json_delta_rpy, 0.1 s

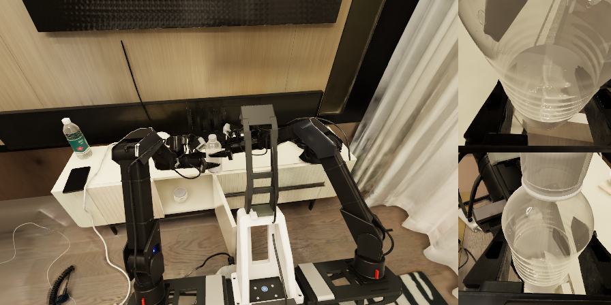R 402 120 478, 14 96 -26, 99 -14 1, 49. L 403 114 424, 32 -88 -34, -94 -34 -1, 51. Camera -294 131 1066, 75 -8 -65, -11 -99 0

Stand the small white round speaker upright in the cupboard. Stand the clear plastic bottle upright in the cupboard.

{"right": {"grip": 0.84}, "left": {"grip": 0.43}}
